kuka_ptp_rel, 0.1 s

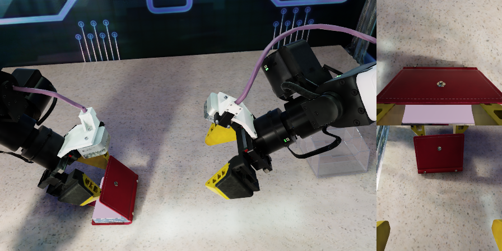R joints 29 78 38 -11 -42 -40, 221 -53 111, 7 81 -58, 100 -10 -1, 95. L joints -11 91 47 -38 42 78, 242 143 63, -4 -67 -74, -100 6 1, 63. Camera -125 -4 495, 75 -3 -66, -7 -100 -4

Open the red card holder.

R: GRIP(95.8)
L: PTP_REL {A1 -3.93, A2 0.41, A3 0.99, A4 1.34, A5 -2.85, A6 -3.95}
L: GRIP(64.0)
